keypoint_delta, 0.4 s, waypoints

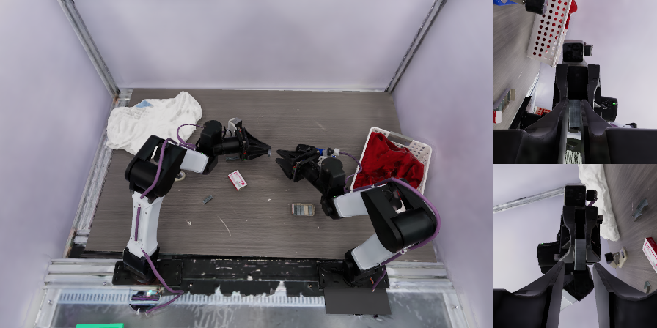R 103 809 502, -56 19 81, -5 96 -26, 31. L 57 820 539, 97 12 22, 6 -96 28, 11. Camera 948, -1 86 50, 100 1 0

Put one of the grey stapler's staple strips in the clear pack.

R494501504500495502500504499 L500496501500505497500496500
